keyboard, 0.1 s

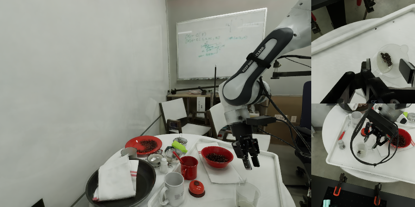R 343 384 494, 11 87 -48, -87 -15 -47, 47. Camera 546, -1 24 97, 100 6 0

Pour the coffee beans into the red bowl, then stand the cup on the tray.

> f3 s1 e1 l1
